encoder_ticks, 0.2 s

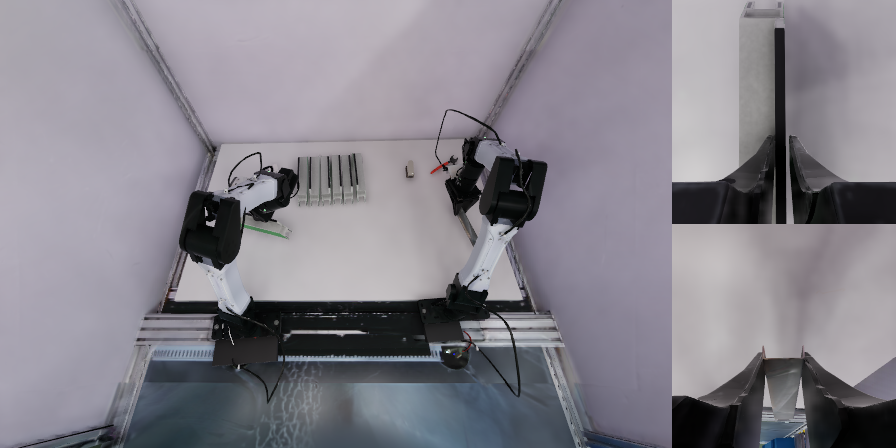R joints -15 120 90 -64 1 -24, 330 -415 54, -7 -1 -100, 15 -99 0, 25. L joints -21 108 72 -58 -52 -91, 343 292 86, 25 74 -62, 93 -35 -5, 7. Camera -145 29 852, 49 -1 -87, -7 -100 -3
1872,3412,3068,1321,2065,1775,25,1806,3280,2869,1392,1458,1018,7

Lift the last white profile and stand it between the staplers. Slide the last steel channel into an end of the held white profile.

1872,3413,3067,1321,2065,1775,0,1730,3138,2739,1536,1468,1187,0
